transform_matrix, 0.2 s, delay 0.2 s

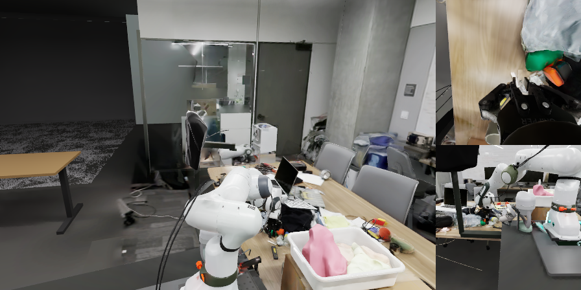R 493 520 39, -1 -2 -100, 98 19 -2, 25. Camera -202 -659 1029, 26 92 -28, 96 -27 0
matrix: -0.194 0.981 -0.012 0.493 0.981 0.194 -0.024 0.520 -0.021 -0.016 -1.000 0.039; gripper: 0.025

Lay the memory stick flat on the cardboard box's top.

matrix: -0.191 0.982 -0.010 0.498 0.982 0.191 -0.006 0.524 -0.004 -0.011 -1.000 0.019
